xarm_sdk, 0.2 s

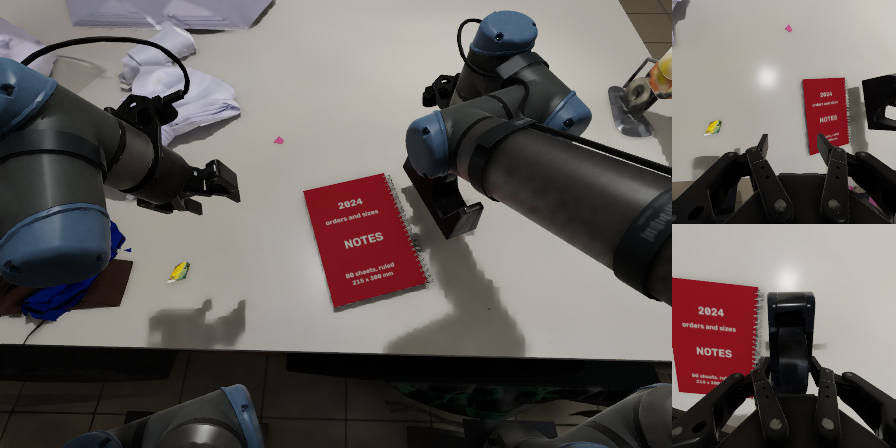R 529 -211 139, -1 0 -100, 39 -92 -1, 56. L 390 208 241, 24 -29 -93, 15 -93 33, 68. Camera 87 4 744, 47 1 -88, 2 -100 0
right.set_servo_cartesian([528.8, -210.6, 138.8, -179.7, 0.4, 22.7])
right.set_gripper_position(542)
left.set_servo_cartesian([389.9, 208.0, 240.6, 160.1, -10.2, 13.1])
left.set_gripper_position(658)

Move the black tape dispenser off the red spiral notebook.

right.set_servo_cartesian([555.2, -264.4, 140.5, -179.7, 0.0, 18.8])
right.set_gripper_position(151)
left.set_servo_cartesian([394.2, 159.2, 188.4, 155.2, -4.3, 14.9])
left.set_gripper_position(615)
